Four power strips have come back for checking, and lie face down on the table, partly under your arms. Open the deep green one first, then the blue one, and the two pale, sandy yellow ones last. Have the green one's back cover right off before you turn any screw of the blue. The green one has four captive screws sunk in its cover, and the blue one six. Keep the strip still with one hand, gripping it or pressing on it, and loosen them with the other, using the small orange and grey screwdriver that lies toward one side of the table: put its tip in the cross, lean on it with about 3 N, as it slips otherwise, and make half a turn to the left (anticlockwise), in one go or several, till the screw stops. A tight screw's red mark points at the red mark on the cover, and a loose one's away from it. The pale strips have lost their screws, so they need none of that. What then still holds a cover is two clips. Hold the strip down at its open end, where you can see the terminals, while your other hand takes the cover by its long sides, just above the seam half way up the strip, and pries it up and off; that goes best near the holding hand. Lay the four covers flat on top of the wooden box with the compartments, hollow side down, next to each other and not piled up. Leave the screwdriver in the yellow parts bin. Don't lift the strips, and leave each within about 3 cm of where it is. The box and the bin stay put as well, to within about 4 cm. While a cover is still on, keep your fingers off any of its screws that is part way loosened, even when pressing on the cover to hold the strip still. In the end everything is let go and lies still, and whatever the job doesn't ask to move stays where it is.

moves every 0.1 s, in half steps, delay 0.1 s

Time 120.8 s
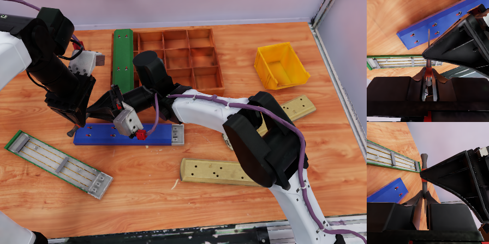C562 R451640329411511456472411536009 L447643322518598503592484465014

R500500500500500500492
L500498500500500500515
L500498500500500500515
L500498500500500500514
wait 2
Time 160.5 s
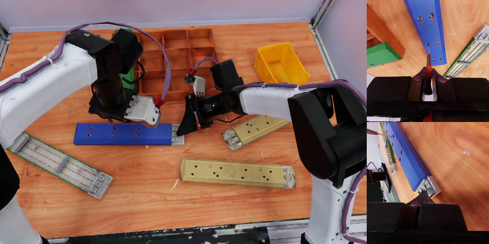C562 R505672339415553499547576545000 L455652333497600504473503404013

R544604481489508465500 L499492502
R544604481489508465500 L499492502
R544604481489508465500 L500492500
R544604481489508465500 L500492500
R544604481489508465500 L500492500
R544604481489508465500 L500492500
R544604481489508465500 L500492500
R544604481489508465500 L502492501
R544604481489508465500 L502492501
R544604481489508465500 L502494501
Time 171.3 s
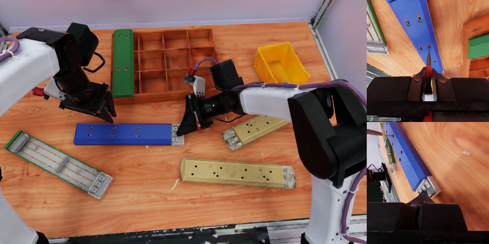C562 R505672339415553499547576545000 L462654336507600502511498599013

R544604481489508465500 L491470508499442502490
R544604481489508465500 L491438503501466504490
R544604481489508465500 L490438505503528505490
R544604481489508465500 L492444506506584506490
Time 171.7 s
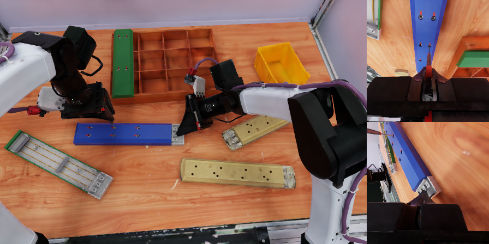C562 R505672339415553499547576545000 L462649338507600502495498600013

R544604481489508465500 L491466501506632506490
R544604481489508465500 L489482490503658509490
R544604481489508465500 L487482487503670509490
R544604481489508465500 L487474487506676506490
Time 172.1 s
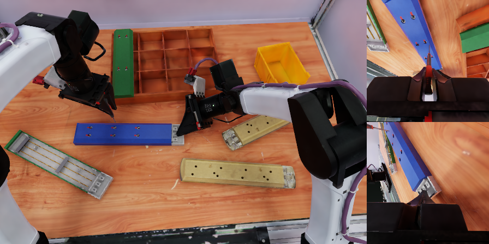C562 R505672339415553499547576545000 L463650338506600498550498586013

R544604481489508465500 L487472487506680506490
R544604481489508465500 L490472486506682506490
R544604481489508465500 L489474488506682506490
R544604481489508465500 L486474491506682506490
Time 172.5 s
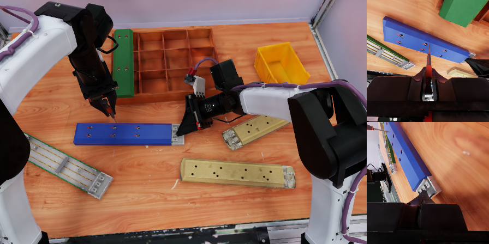C562 R505672339415553499547576545000 L463650333503600496598498522013

R544604481489508465500 L484474497506680506490
R544604481489508465500 L484472503509680505490
R544604481489508465500 L485472506509680505490
R544604481489508465500 L487472508509680503490
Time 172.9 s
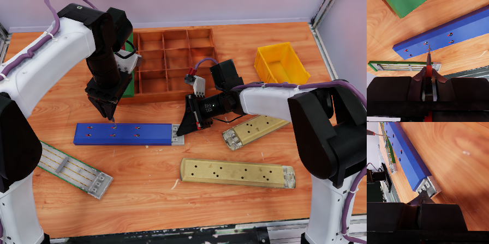C562 R505672339415553499547576545000 L460650331499600496582498442013

R544604481489508465500 L487472506509680503490
R544604481489508465500 L492462512511680499490
R544604481489508465500 L466458508514636496490
R544604481489508465500 L444462502514592496490
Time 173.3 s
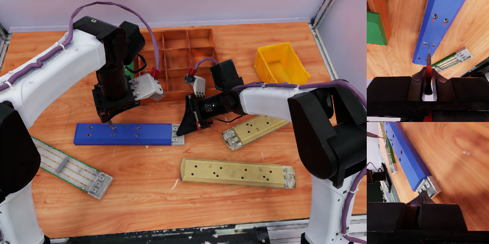C562 R505672339415553499547576545000 L455651329495600495510496401013

R544604481489508465500 L439466501514552496490
R544604481489508465500 L435466506514530496490
R544604481489508465500 L445470507514520496490
R544604481489508465500 L455474502513516498490
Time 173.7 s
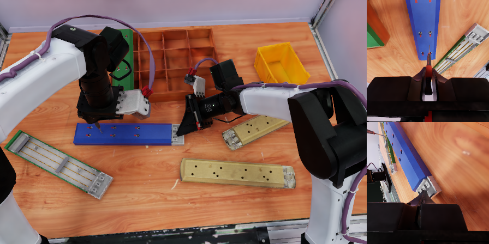C562 R505672339415553499547576545000 L445651328495600496495496400013

R544604481489508465500 L462472500511512497490
R544604481489508465500 L468468502513510498490
R544604481489508465500 L472468501514508496490
R544604481489508465500 L477470501511506497490
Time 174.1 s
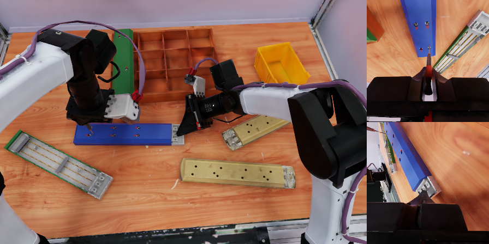C562 R505672339415553499547576545000 L441652328495600497492496400013

R544604481489508465500 L484474503511504497490
R544604481489508465500 L489480507511502497490
R544604481489508465500 L492480506511502497490
R544604481489508465500 L492482504511502497490
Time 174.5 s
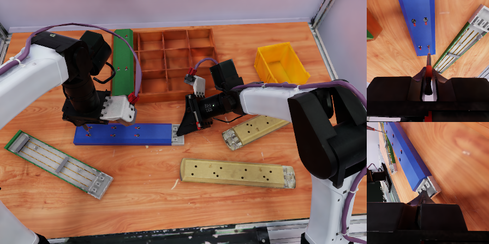C562 R505672339415553499547576545000 L440652327495600497490497401013

R544604481489508465500 L494486504511502497490
R544604481489508465500 L492486504509502499490
R544604481489508465500 L494486506509502499490
R544604481489508465500 L494486504507502498490
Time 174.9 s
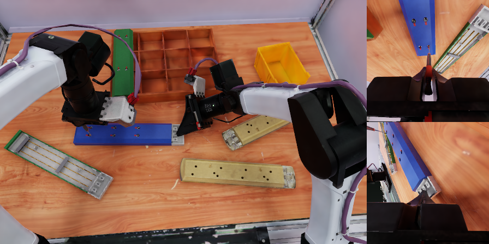C562 R505672339415553499547576545000 L440652327495600498490498400013

R544604481489508465500 L492486504507502498490
R544604481489508465500 L492486504506502500490
R544604481489508465500 L492486504506502500490
R544604481489508465500 L492486504506500500490
R544604481489508465500 L494486504506500500490
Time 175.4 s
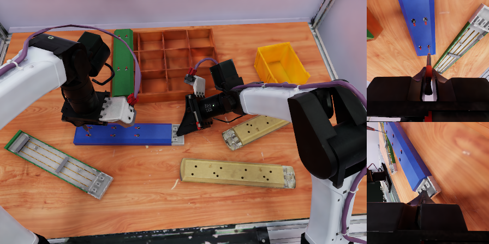C562 R505672339415553499547576545000 L439652327495600500490499401013

R544604481489508465500 L495488503
R544604481489508465500 L499488502
R544604481489508465500 L503492499
R544604481489508465500 L503496499
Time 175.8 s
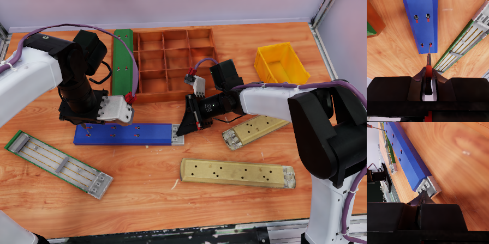C562 R505672339415553499547576545000 L439651328496600502490502401013

R544604481489508465500
R544604481489508465500
R544604481489508465500 L501500498
R544604481489508465500 L499502496
R544604481489508465500 L499504496496500499490
R544604481489508465500 L499508496
R544604481489508465500 L499510496496500501490
R544604481489508465500 L499514496494500500490
R544604481489508465500 L499516496493500502490
R544604481489508465500 L499520496491500501490
R544604481489508465500 L499526497493500502490
R544604481489508465500 L499530497494500500490
R544604481489508465500 L499530497494500500490
R544604481489508465500 L498528499
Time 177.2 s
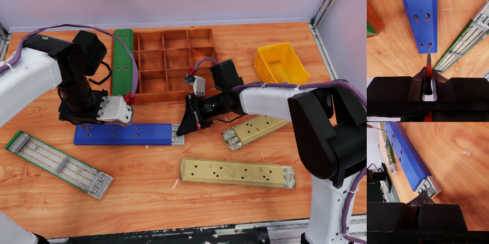C562 R505672339415553499547576545000 L438652327495600502490501401013

R544604481489508465500 L499522502
R544604481489508465500 L499520502
R544604481489508465500 L498520499
R544604481489508465500 L498520499
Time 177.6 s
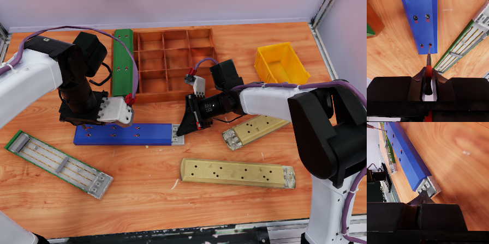C562 R505672339415553499547576545000 L438652328495600502489501401013

R544604481489508465500 L498518499
R544604481489508465500 L501514498
R544604481489508465500 L502506501
R544604481489508465500
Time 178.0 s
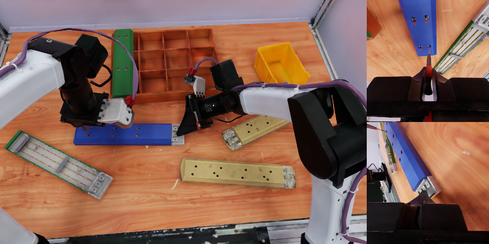C562 R505672339415553499547576545000 L438654328495600500489499401013

R544604481489508465500
R544604481489508465500
R544604481489508465500
R544604481489508465500
R544604481489508465500
R544604481489508465500
R544604481489508465500 L500504500500454500490
R544604481489508465500 L500504500500410500490
R544604481489508465500 L500504500500370500490
R544604481489508465500 L500504500500350500490
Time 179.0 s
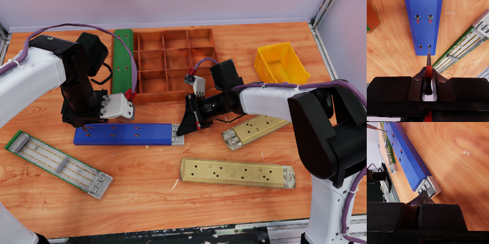C562 R505672339415553499547576545000 L439654327495600497524498403013

R544604481489508465500 L500502500500338500490
R544604481489508465500 L502502501501334503490
R544604481489508465500 L501502503501332503490
R544604481489508465500 L503504503503332505490
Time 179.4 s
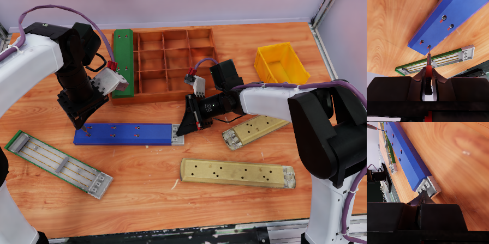C562 R505672339415553499547576545000 L441654325499600493579497438013

R544604481489508465500 L503502505503332505490
R544604481489508465500 L504502506502332507490
R544604481489508465500 L504502508500332506490
R544604481489508465500 L502502507500332506490
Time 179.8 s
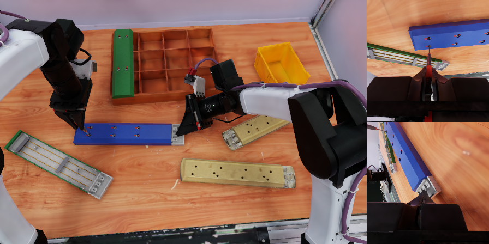C562 R505672339415553499547576545000 L444654326505600492598497521013

R544604481489508465500 L502504507502332507490
R544604481489508465500 L500504506501332509490
R544604481489508465500 L499502508501332511490
R544604481489508465500 L497502508499332510490
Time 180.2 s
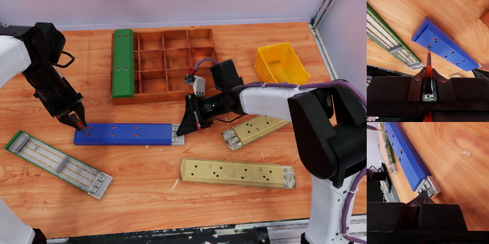C562 R505672339415553499547576545000 L445654328508600495563499577013

R544604481489508465500 L497502508499332510490
R544604481489508465500 L496502507499330508490
R544604481489508465500 L493504508499366508490
R544604481489508465500 L493502508499402508490
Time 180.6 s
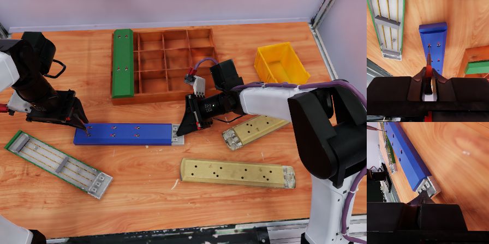C562 R505672339415553499547576545000 L445654331509600500489501599013

R544604481489508465500 L491470508497440508490
R544604481489508465500 L492436504499466508490
R544604481489508465500 L490438505503524509490
R544604481489508465500 L492444504506578508490
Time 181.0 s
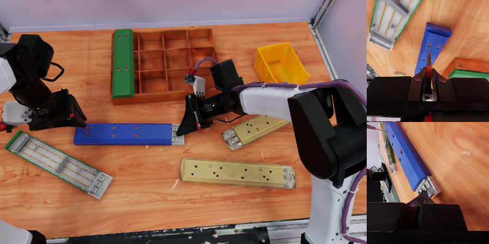C562 R505672339415553499547576545000 L444650333508600500474502596013

R544604481489508465500 L495470496504622508490
R544604481489508465500 L494486487499648508490
R544604481489508465500 L492486485502660507490
R544604481489508465500 L494478485504666506490
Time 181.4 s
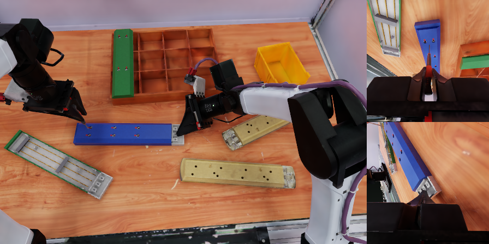C562 R505672339415553499547576545000 L445649333508600496539500592013

R544604481489508465500 L494476485504668506490
R544604481489508465500 L496474486504672506490
R544604481489508465500 L496476488505672504490
R544604481489508465500 L491476489505670504490
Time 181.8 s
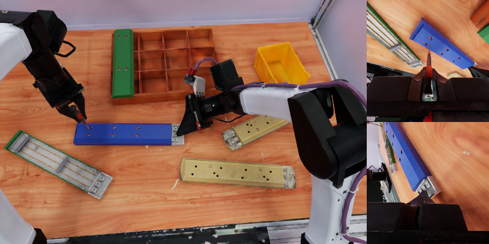C562 R505672339415553499547576545000 L446649330505600494589498546013

R544604481489508465500 L491476491505670504490
R544604481489508465500 L491476495505670504490
R544604481489508465500 L492476499505670504490
R544604481489508465500 L491476503507670504490
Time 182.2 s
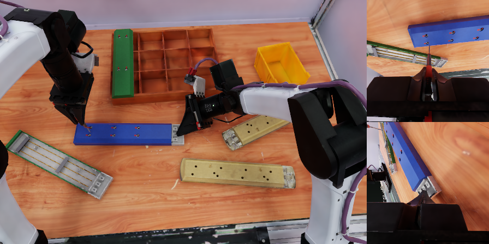C562 R505672339415553499547576545000 L444649326501600492595496470013

R544604481489508465500 L491476503508668503490
R544604481489508465500 L489476501508668503490
R544604481489508465500 L492468504511668499490
R544604481489508465500 L495462509514670496490
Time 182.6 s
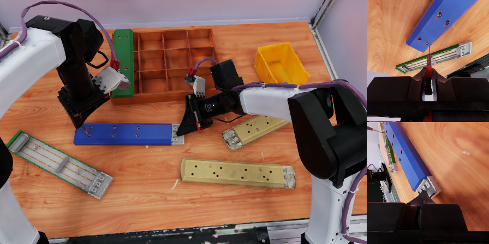C562 R505672339415553499547576545000 L440651325496599490547493412013

R544604481489508465500 L499466527517626499490
R544604481489508465500 L502472539519582500490
R544604481489508465500 L504478546518542502490
R544604481489508465500 L503482541516522503490
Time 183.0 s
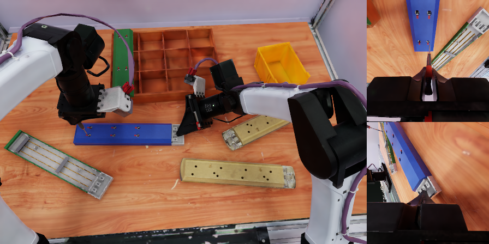C562 R505672339415553499547576545000 L438650329496600497499497400013

R544604481489508465500 L503484535514512503490
R544604481489508465500 L505484529512508502490
R544604481489508465500 L504484525512506502490
R544604481489508465500 L504486520512504502490
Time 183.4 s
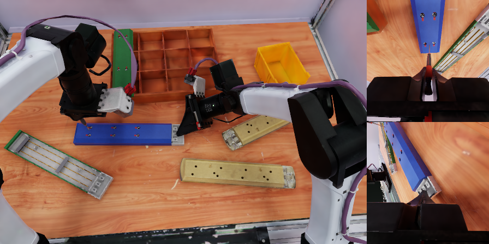C562 R505672339415553499547576545000 L438651331496600498495498400013

R544604481489508465500 L503488516512504502490
R544604481489508465500 L502492513509502503490
R544604481489508465500 L501492509508502503490
R544604481489508465500 L501492504507502504490
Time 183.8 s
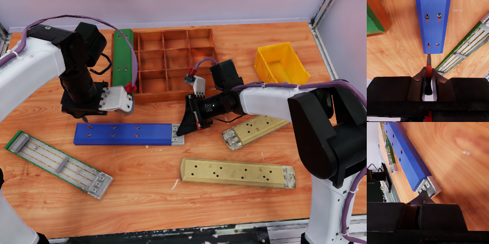C562 R505672339415553499547576545000 L439652333497600501494501400013

R544604481489508465500 L499490502505502504490
R544604481489508465500 L500490500505502504490
R544604481489508465500 L502486501505502504490
R544604481489508465500 L500486500505502504490
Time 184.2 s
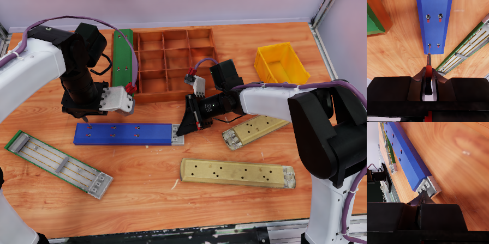C562 R505672339415553499547576545000 L438652333496600501494501400013

R544604481489508465500 L500486500
R544604481489508465500 L500488500
R544604481489508465500 L502488501
R544604481489508465500 L503488499
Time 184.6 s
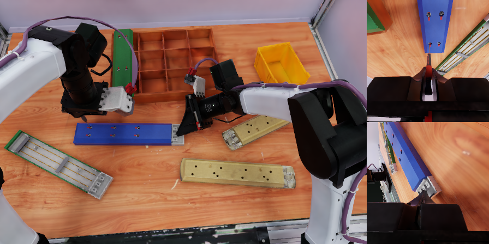C562 R505672339415553499547576545000 L438652334494600502494502400013

R544604481489508465500 L503490499
R544604481489508465500 L501490498
R544604481489508465500 L500492500
R544604481489508465500
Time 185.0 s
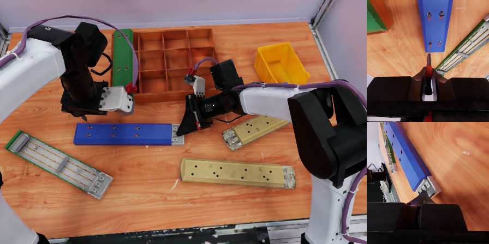C562 R505672339415553499547576545000 L438650334495600504493504400013

R544604481489508465500
R544604481489508465500
R544604481489508465500
R544604481489508465500 L501504498
R544604481489508465500 L501504496
R544604481489508465500 L501506496496500501490
R544604481489508465500 L501508496
R544604481489508465500 L501512496
R544604481489508465500 L501514496494500500490
R544604481489508465500 L501518496493500502490
R544604481489508465500 L501522496491500501490
R544604481489508465500 L503526497493500502490
R544604481489508465500 L503532497494500500490
R544604481489508465500 L503530499
R544604481489508465500 L503528499
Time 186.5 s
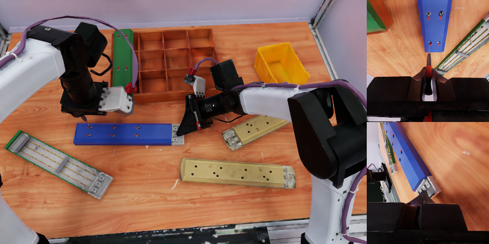C562 R505672339415553499547576545000 L438652333494600502493502400013

R544604481489508465500 L503522503
R544604481489508465500 L504522501
R544604481489508465500 L504520501
R544604481489508465500 L504520501
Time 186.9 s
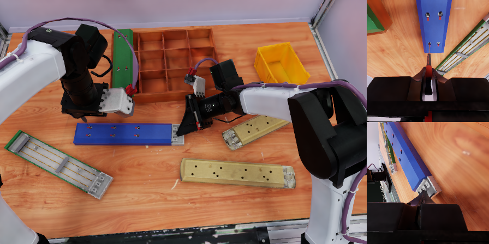C562 R505672339415553499547576545000 L438652333494600503493502400013

R544604481489508465500 L504518501
R544604481489508465500 L504514501
R544604481489508465500 L502508501
R544604481489508465500
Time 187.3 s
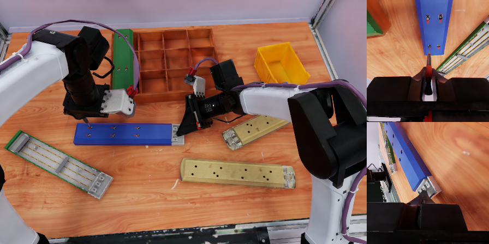C562 R505672339415553499547576545000 L438654333494600501493501400013

R544604481489508465500
R544604481489508465500
R544604481489508465500
R544604481489508465500
R544604481489508465500
R544604481489508465500
R544604483489508465500
R544604481489508465500 L501502498498456499490
R544604481489508465500 L501502498498410499490
R544604481489508465500 L502502501499372497490
R544604481489508465500 L503502499499350496490
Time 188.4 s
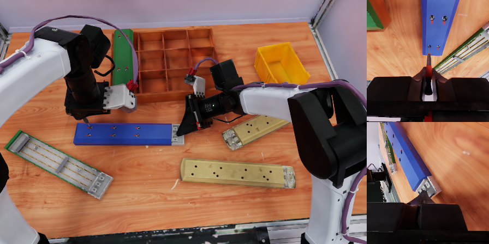C562 R505672339415553499547576545000 L439654332493600498528500404013

R544604481489508465500 L501502498502340494490
R544604481489508465500 L501502498502334494490
R544604481489508465500 L502502501501332496490
R544604481489508465500 L501502503501332496490
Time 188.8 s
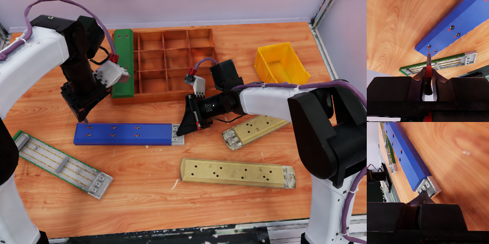C562 R505672339415553499547576545000 L442654331497600495586500449013

R544604481489508465500 L503502503501332498490
R544604481489508465500 L503502505501332498490
R544604481489508465500 L503502505500332500490
R544604481489508465500 L500502506500332500490
